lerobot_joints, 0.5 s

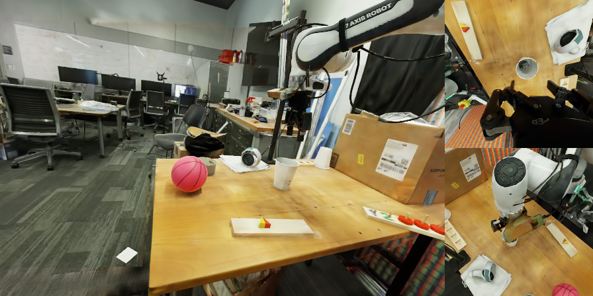R joints -10 18 23 -92 -14 106 118, 634 80 203, -2 -10 -99, 98 -21 0, 81. Camera 91 535 330, 91 -30 -29, -28 -95 13
{"j1.pos": -10.4, "j2.pos": 17.7, "j3.pos": 23.2, "j4.pos": -92.3, "j5.pos": -14.2, "j6.pos": 105.9, "j7.pos": 118.1, "grip.pos": 100}

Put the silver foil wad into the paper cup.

{"j1.pos": -10.3, "j2.pos": 18.2, "j3.pos": 23.2, "j4.pos": -91.6, "j5.pos": -14.3, "j6.pos": 105.6, "j7.pos": 118.2, "grip.pos": 100}
